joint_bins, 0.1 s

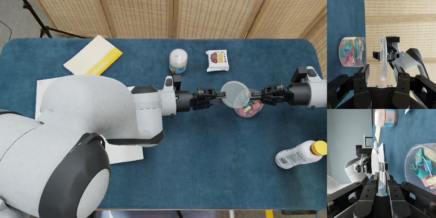R joints -69 64 53 -96 21 105 -79, 581 -297 127, -1 97 -24, 0 -24 -97, 11. L joints -14 44 -7 -109 -114 107 23, 567 -179 122, 16 -99 -1, -1 -1 100, 46. Camera 234 -14 824, 37 3 -93, 7 -100 -1

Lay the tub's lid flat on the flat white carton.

128 128 128 128 128 128 128 1 128 128 128 128 128 129 128 15
